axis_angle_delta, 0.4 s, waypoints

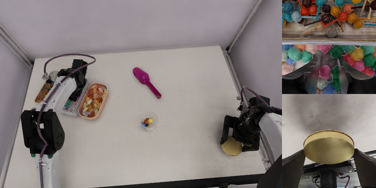R 199 -403 53, -3 1 -100, -43 -90 0, 84. L 506 315 22, 19 62 -76, 94 -33 -3, 32. Camera 71 -19 826, 46 -2 -89, -8 -100 -2

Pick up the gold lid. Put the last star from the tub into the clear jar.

right position: 0.1 -0.1 0.7; rotation: -0.52 -0.86 0.04 1.1; gripper: 4.3
left position: 0.5 0.3 -1.0; rotation: -0.86 -0.39 0.32 1.6; gripper: 0.0
